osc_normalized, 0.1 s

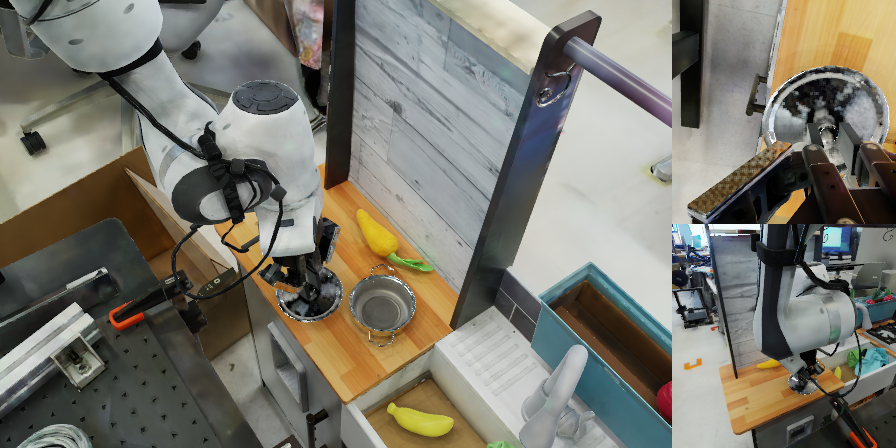R 514 112 64, 5 -11 -99, 97 25 3, 16. Camera 260 -361 884, 33 52 -78, 84 -54 0

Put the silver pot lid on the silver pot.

[0.123, -0.076, -0.008, 0.005, -0.002, 0.001, 1.00]
